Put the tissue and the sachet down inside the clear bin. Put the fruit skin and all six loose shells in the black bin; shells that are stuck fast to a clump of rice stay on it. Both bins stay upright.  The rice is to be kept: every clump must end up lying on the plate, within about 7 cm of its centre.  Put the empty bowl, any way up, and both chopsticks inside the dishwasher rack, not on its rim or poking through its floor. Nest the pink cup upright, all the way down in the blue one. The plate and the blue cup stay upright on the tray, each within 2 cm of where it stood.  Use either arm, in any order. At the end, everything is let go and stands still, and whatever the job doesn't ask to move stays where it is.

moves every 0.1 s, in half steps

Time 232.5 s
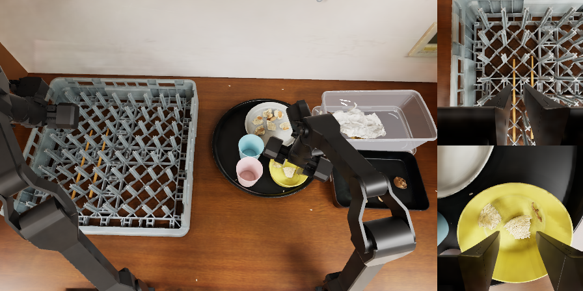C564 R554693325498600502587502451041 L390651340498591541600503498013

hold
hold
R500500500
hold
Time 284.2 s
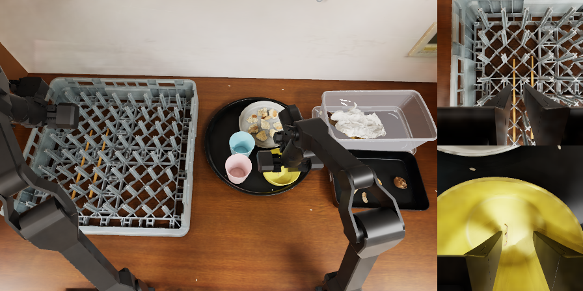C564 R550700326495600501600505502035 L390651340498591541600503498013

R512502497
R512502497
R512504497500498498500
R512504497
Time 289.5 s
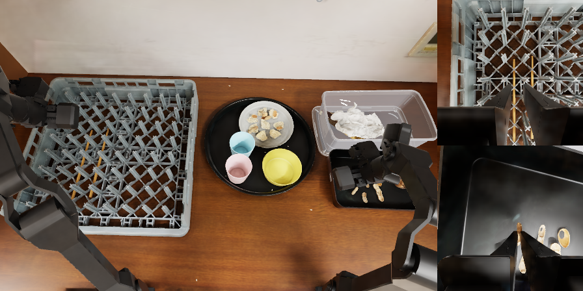C564 R605696317506598519599491512002 L390651340498591541600503498013

R515508489
R504500498
hold
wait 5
R500498500500500500514
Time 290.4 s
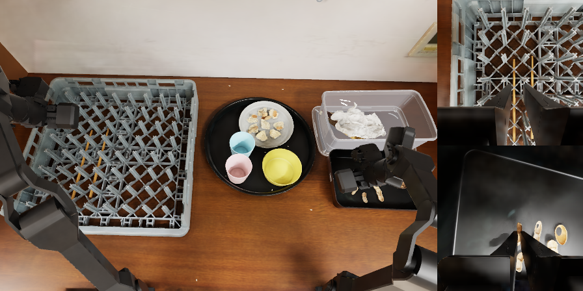C564 R606696316507598520599491512002 L390651340498591541600503498013

R498498500500500500511
R500478500500500500509
R498458498
R500460500500500500517
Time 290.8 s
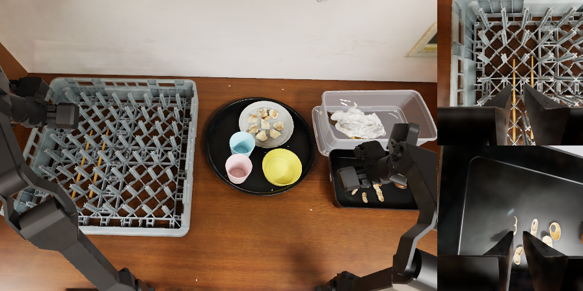C564 R606691316507598520599491512016 L390651340498591541600503498013

R500472500500500500517
R500488500500500500506
R500496500
hold
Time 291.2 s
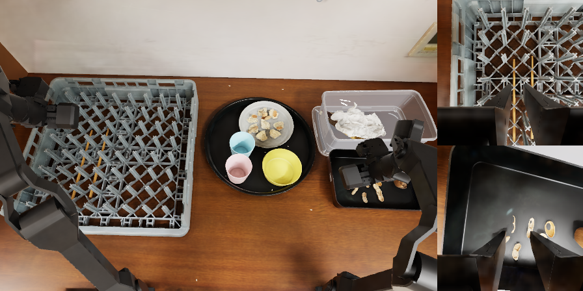C564 R606689316507598520599490512028 L390651340498591541600503498013

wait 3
R484500507506502504500
R435496527519504513500
R374492544531504526500
R330486547538502540500
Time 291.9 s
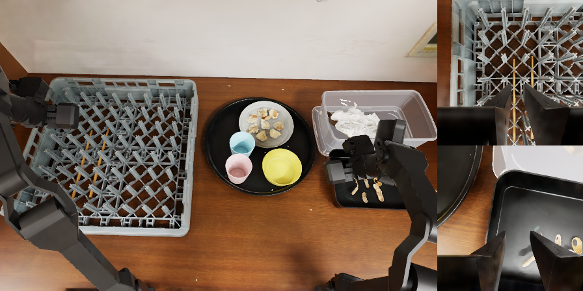C564 R590687322496594534600501509028 L390651340498591541600503498013

R321480529535498548500
R342480510524496547500
R396486499514496533500
R454494496505498514500
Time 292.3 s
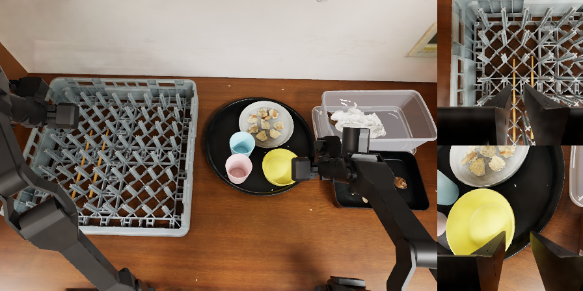C564 R564684324473584547596525511028 L390651340498591541600503498013

R492496498
R500498500
hold
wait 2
R493520512
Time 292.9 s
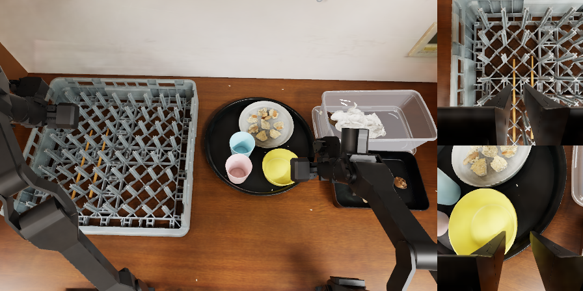C564 R563684324473584547596525511028 L390651340498591541600503498013

R482554533
R478566535
R487540519
R496510504
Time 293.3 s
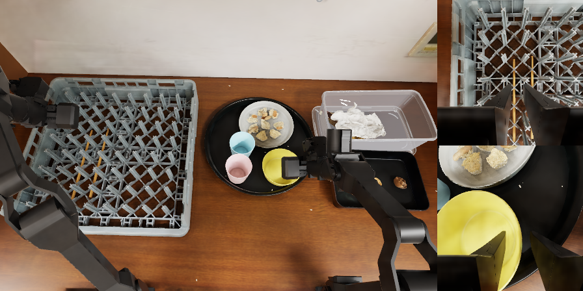C564 R560693329473584547596525511028 L390651340498591541600503498013

hold
hold
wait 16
R500502500500500502472
R502500502502500502472
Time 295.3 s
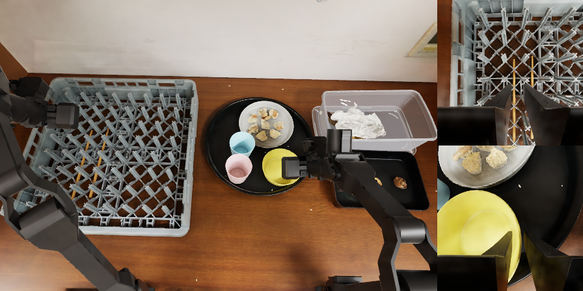C564 R560693329473584547596525511008 L390651340498591541600503498013

R500502498500500500487
R500502500
hold
hold
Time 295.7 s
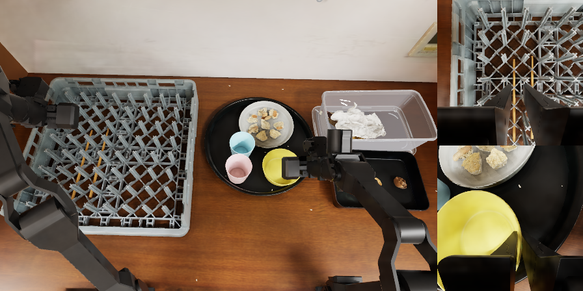C564 R560693329473584547596525511002 L390651340498591541600503498013

R500466500
R500432500
R500412502
R500416500
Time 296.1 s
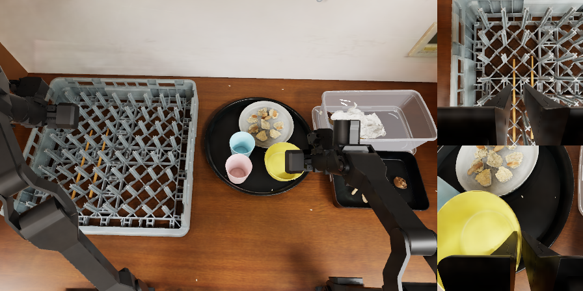C564 R560681329473584547596525511002 L390651340498591541600503498013

R500418498
R500418498
R498450498
R498482500
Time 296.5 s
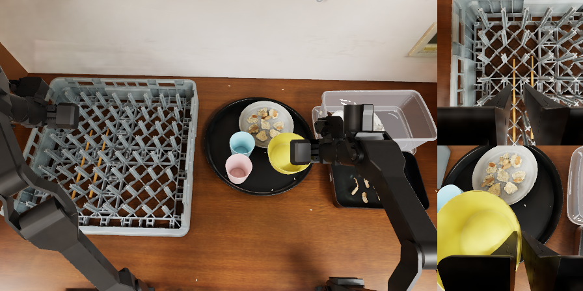C564 R560668329473584547596525511002 L390651340498591541600503498013

hold
hold
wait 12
R494498504
R473492515498498500498
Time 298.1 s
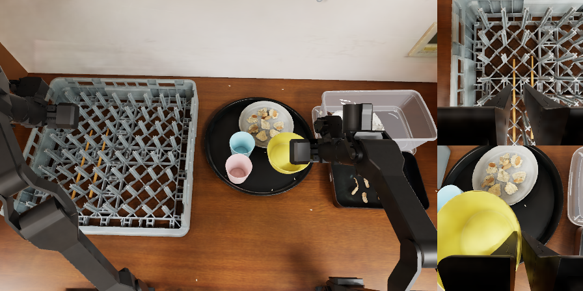C564 R559668330473584547596525511002 L390651340498591541600503498013

R443488529498496498498
R412484539496496498498
R382482542496494498498
R354480542496494500498
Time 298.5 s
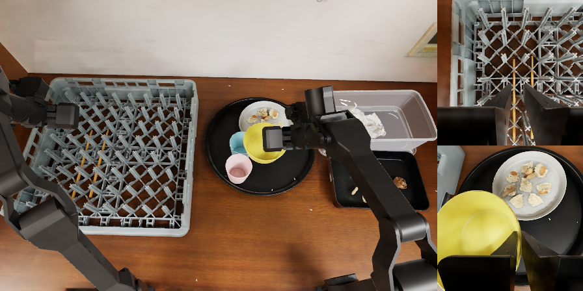C564 R540665338473586544596523514002 L390651340498591541600503498013

R329482531496494498498
R308486514498492498498
R295490490500492500498
R292494469502494502498
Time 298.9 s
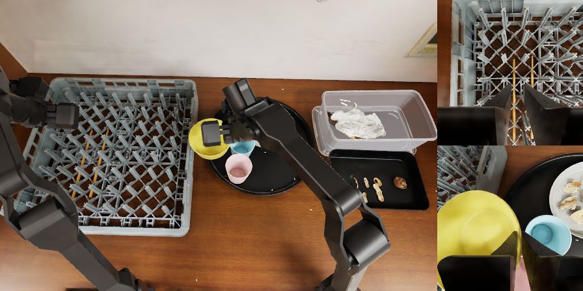C564 R501664339472587541596522520002 L390651340498591541600503498013

R299498446502494504498
R314502431504494504498
R338504422504496504498
R368506423502496504498
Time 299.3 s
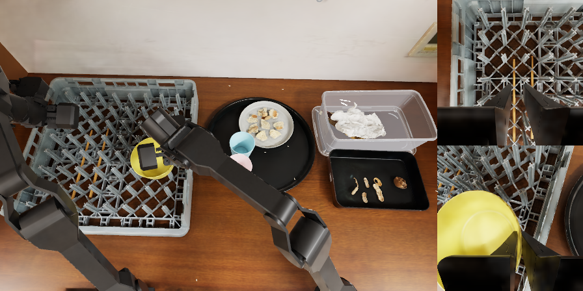C564 R465665325469585542594523524002 L390651340498591541600503498013

R407506437
R446504461502498502498
R481502485
hold
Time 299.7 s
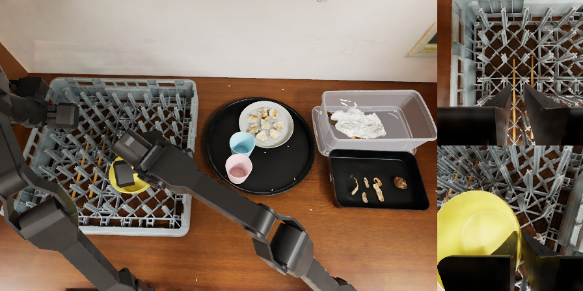C564 R455666317468584543594523526002 L390651340498591541600503498013

hold
hold
hold
R498510500
R500530504
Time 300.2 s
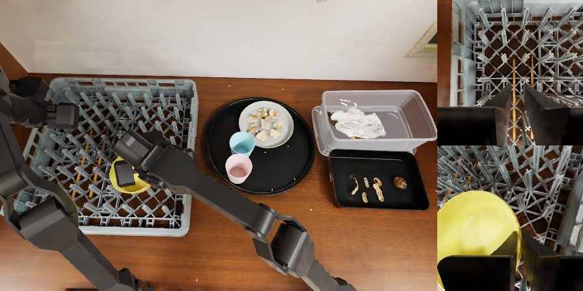C564 R455668317468584543594523526002 L390651340498591541600503498013

R500540502
R500526500
R500506498
R500504500
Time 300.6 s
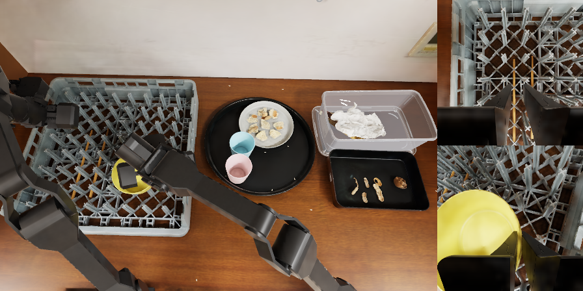C564 R455671318467584544594524526002 L390651340498591541600503498013

R502506498
R500504500
R500506500
hold
R502504500
hold
hold
hold
hold
R500504498
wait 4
R500502500500500500522
R500502500498500500522
R500504500498500500518
R498494500
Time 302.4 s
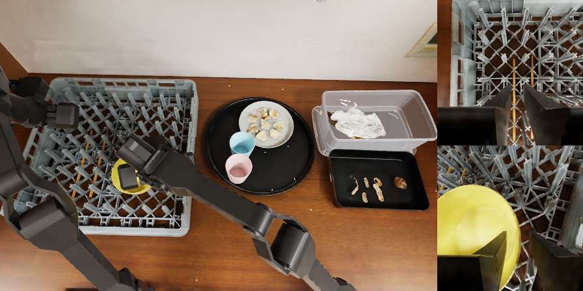C564 R455672317468585542594523526025 L390651340498591541600503498013

R500494500
R500496500
hold
hold
R502474500
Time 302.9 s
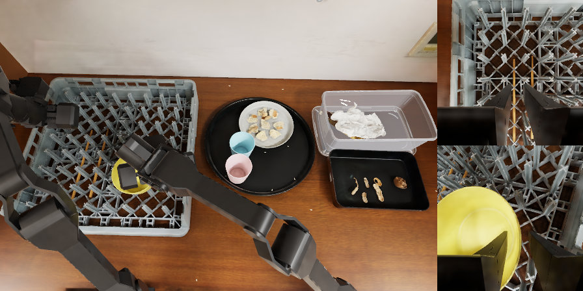C564 R455671317467584542594523526024 L390651340498591541600503498013

R502450500
R502452500502500502540
R500466500502500504540
R500488502502500502540
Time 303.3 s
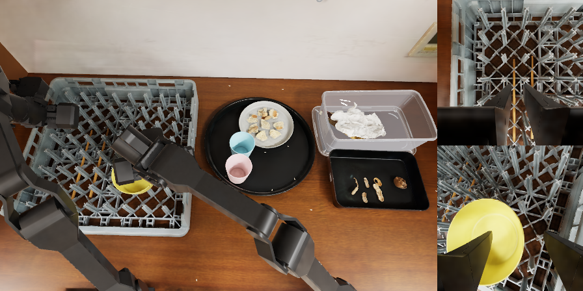C564 R455663318466583544593524526066 L390651340498591541600503498013

R500496500500500500526
R500504498500500498513
hold
hold
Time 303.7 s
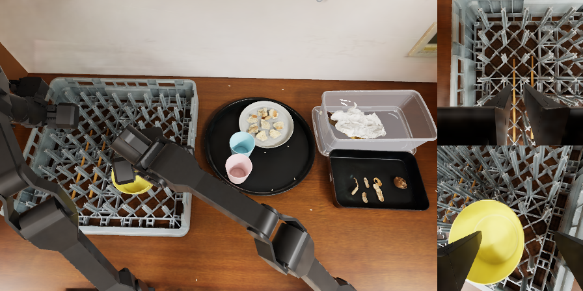C564 R455662318466583544594524526085 L390651340498591541600503498013

hold
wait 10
R512502507498504500500
R547506518496510494500
R594512531493520488500
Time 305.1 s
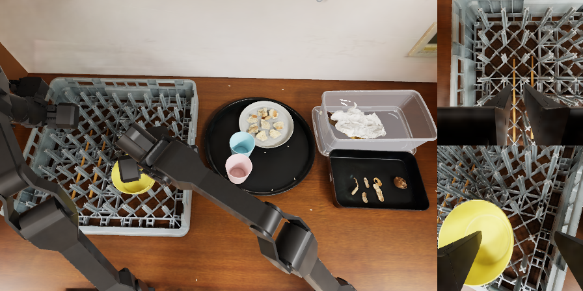C564 R461664320471585544595522522085 L390651340498591541600503498013

R634520537491528482500
R662524534489534481500
R673526521487536479500
R670528505487534479500
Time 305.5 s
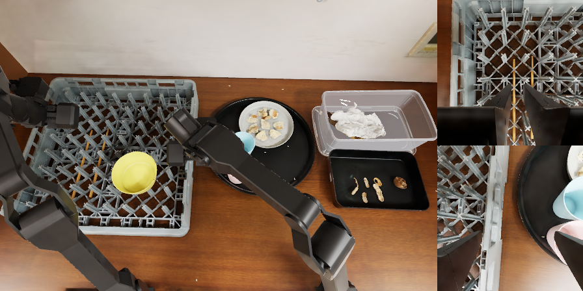C564 R494668326493591541600509498085 L390651340498591541600503498013

R652526494487532483500
R619520486489524487500
R573514488494516492500
R530506492498506496500
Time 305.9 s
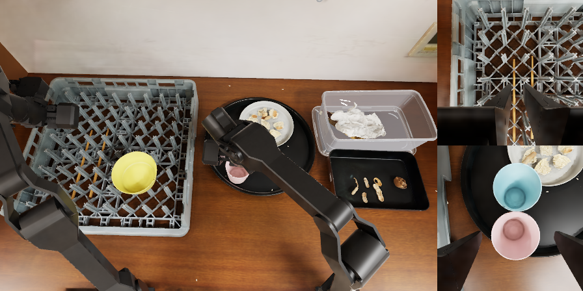C564 R514671324506593536598500483085 L390651340498591541600503498013

R504500498
hold
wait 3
R496524500
R494574500
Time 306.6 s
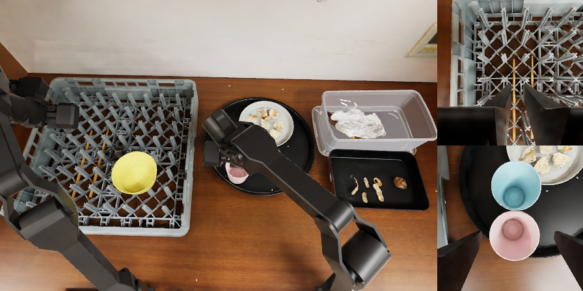C564 R514674324506593536598500483085 L390651340498591541600503498013

R496588496
R498552496
R500512498
hold
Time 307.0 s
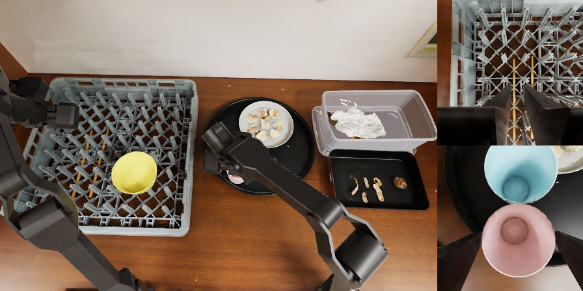C564 R514683323507593536599500483085 L390651340498591541600503498013

hold
hold
R500500500500500500483
R500500500500500500483
R500500500500500500494
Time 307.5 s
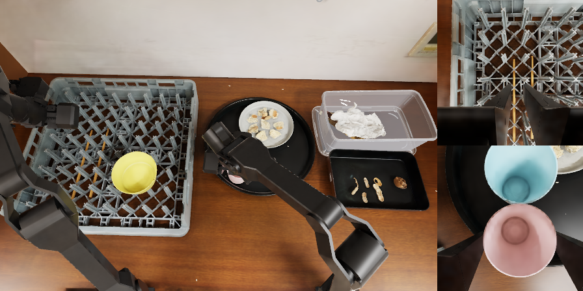C564 R514683323507593536599500483073 L390651340498591541600503498013

R500502498500500500495
R500500500500500500495
R500500500500500500495
R502454500500500500505
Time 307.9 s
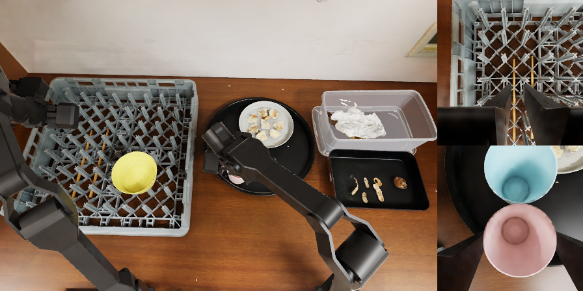C564 R514682324506593536598500483073 L390651340498591541600503498013

R500404498
R502378500
R504380494
R500430498
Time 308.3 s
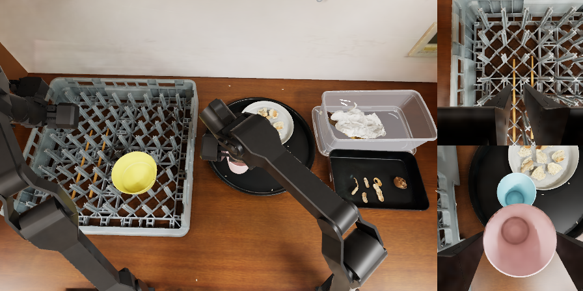C564 R514660324506593536598500483073 L390651340498591541600503498013

R500478498
hold
hold
hold
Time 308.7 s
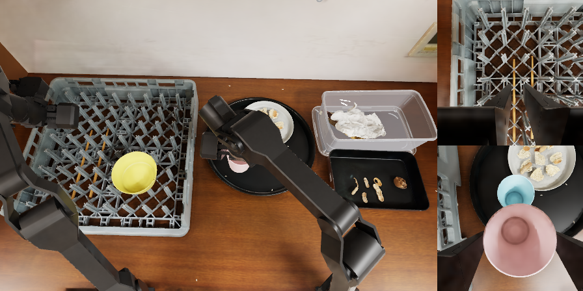C564 R514659324507593536598500483073 L390651340498591541600503498013

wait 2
R501498512
R504496540
R510494572
R516496587
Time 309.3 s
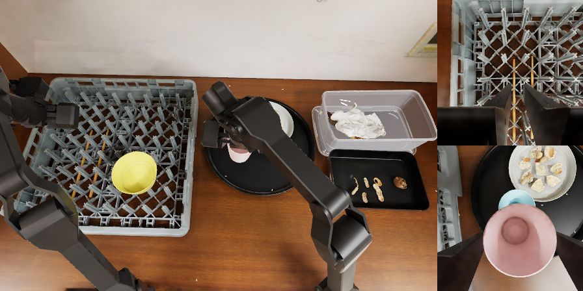C564 R515659333506593536598500482073 L390651340498591541600503498013

R520498579
R517500553
R507502522
R500500504
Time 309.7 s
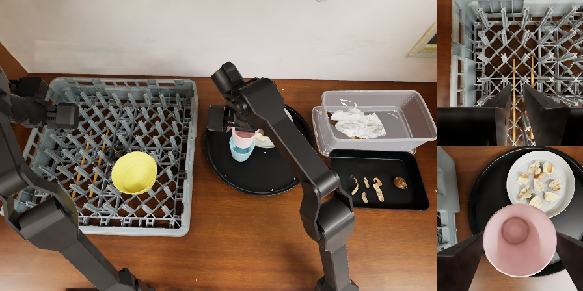C564 R517660343506593536598500483073 L390651340498591541600503498013

hold
hold
hold
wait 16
R498510502
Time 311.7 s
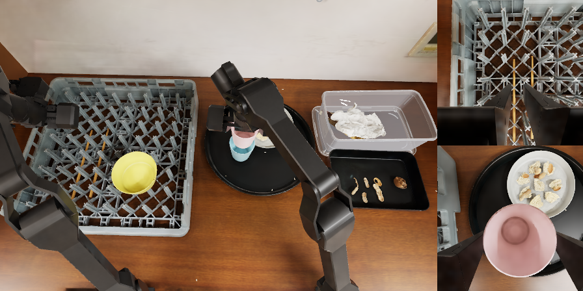C564 R517660343506593536598500483073 L390651340498591541600503498013

R496536504
R496562506
R498578502
R502574498
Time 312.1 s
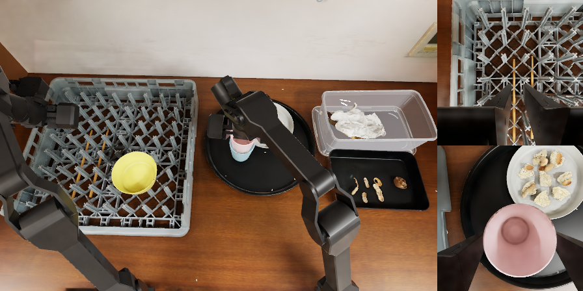C564 R517672343506593535598500483073 L390651340498591541600503498013

R502552496
R502522498
hold
hold
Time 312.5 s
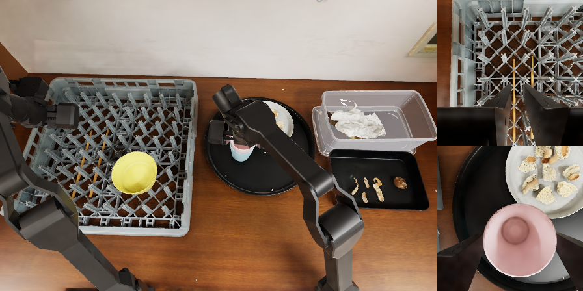C564 R517677342506593535599500483073 L390651340498591541600503498013

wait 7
R500504500
R500506500
R500510500
R500510500
